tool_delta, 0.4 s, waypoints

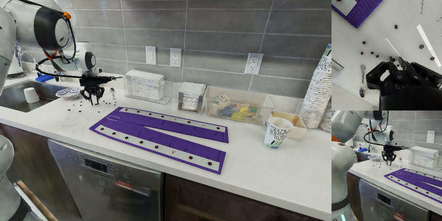R -425 464 923, -1 100 -1, -88 -1 -47, 29. Camera 481, 1 49 87, 100 -1 0

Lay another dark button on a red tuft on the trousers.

R495496506502499500499
